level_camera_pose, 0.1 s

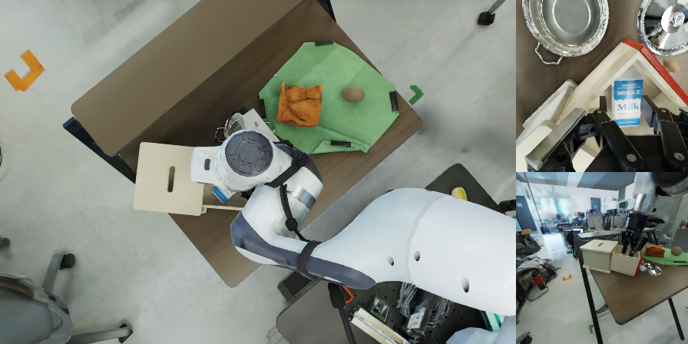R -62 928 58, -14 99 -4, 64 6 -76, 47. Camera 1003, 0 100 8, 100 0 0
R485732264486599496564506424047

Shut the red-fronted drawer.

R486722264486599496564506424048
